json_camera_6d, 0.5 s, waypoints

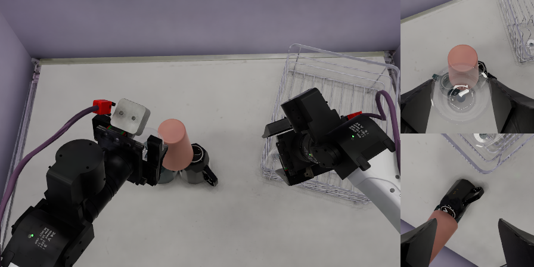R 160 39 752, -5 3 100, 34 94 -1, 74. L -96 14 645, 41 -61 68, 90 37 -21, 63. Camera 929, -1 -44 -90
{"right": {"position": [0.160, 0.039, 0.752], "rotation": [0.939, -0.341, 0.055, 0.342, 0.940, -0.014], "gripper": 0.074}, "left": {"position": [-0.096, 0.014, 0.645], "rotation": [0.123, -0.705, -0.699, 0.905, 0.370, -0.213], "gripper": 0.063}}

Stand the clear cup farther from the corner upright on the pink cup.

{"right": {"position": [0.208, 0.026, 0.845], "rotation": [1.000, -0.024, 0.005, 0.024, 0.930, -0.368], "gripper": 0.061}, "left": {"position": [-0.096, 0.012, 0.641], "rotation": [0.147, -0.704, -0.695, 0.902, 0.385, -0.198], "gripper": 0.023}}
